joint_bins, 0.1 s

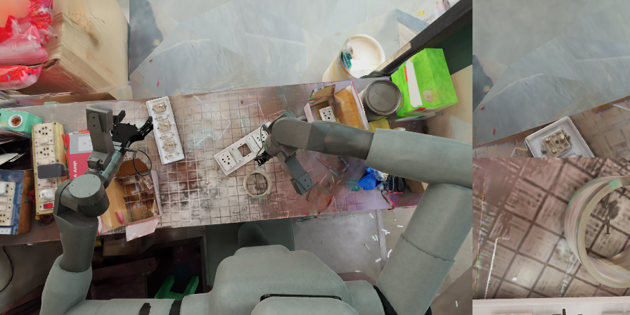R joints 111 21 -120 -97 -6 -51 51, 338 -32 88, -11 10 -99, -49 86 14, 4. L joints 13 65 -21 -125 -80 55 12, 467 330 195, 78 -23 -58, -28 -96 0, 70. Camera 266 72 927, 10 -2 -100, -7 -100 1

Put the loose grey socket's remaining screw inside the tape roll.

130 125 127 125 137 129 129 1 128 128 128 128 128 128 128 255
